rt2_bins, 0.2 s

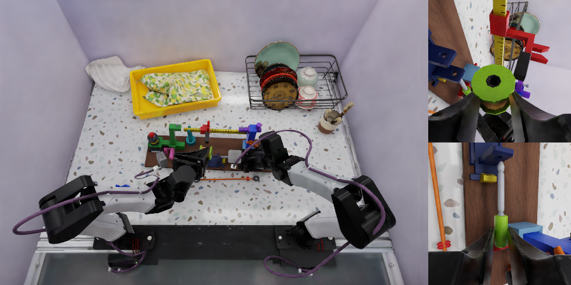R 278 -104 64, 39 66 -64, 87 -4 49, 16. L 258 34 134, 92 -26 -31, 32 0 95, 37. Camera -159 8 966, 49 -1 -87, 0 -100 1

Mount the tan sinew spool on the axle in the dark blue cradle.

0 128 128 128 128 128 128 251 133 124 123 128 129 135 190
